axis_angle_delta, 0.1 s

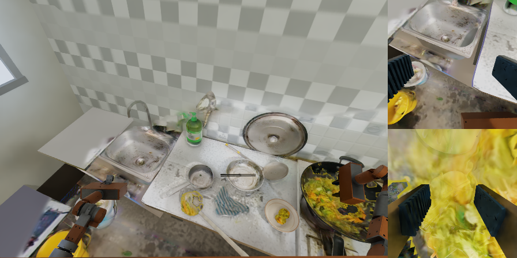R 491 -690 182, 27 -11 -96, -90 32 -29, 49. L 520 374 203, 72 -1 -69, -2 -100 0, 88. Base. Camera 57 0 1017, 72 0 -70, 0 -100 0

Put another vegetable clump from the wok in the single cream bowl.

right position: 0.2 0.0 -0.6; gripper: 4.6
left position: 0.0 0.0 0.0; rotation: -0.81 -0.42 -0.41 0.1
base: 0.0 0.0 0.0
